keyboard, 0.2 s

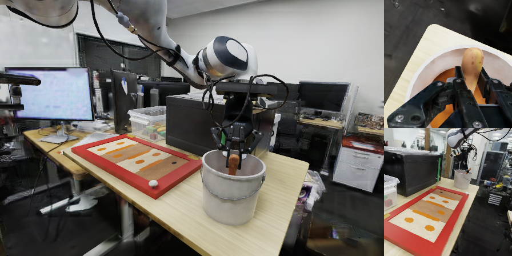R 113 204 415, -12 81 -57, -97 1 22, 23. Camera 354, 1 27 96, 100 -5 0

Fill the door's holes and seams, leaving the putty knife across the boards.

> a1 r38 s2 x23
